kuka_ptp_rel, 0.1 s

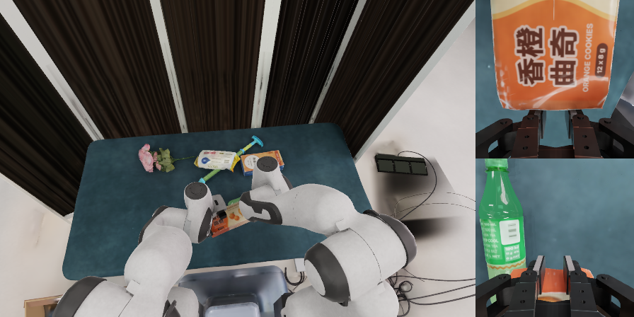R joints 16 -5 5 -152 0 147 43, 395 -100 128, 1 -1 -100, -92 -39 0, 20. L joints -1 -23 -25 -168 -17 145 11, 301 129 125, -1 0 -100, -92 -40 1, 20. Camera -83 17 1212, 55 -2 -83, -3 -100 1

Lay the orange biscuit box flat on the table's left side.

R: PTP_REL {A1 1.17, A2 1.06, A3 1.64, A4 1.09, A5 -0.16, A6 0.00, A7 3.88}
R: GRIP(19.9)
L: PTP_REL {A1 1.72, A2 -0.77, A3 2.70, A4 -1.11, A5 1.35, A6 0.18, A7 4.12}
L: GRIP(20.4)
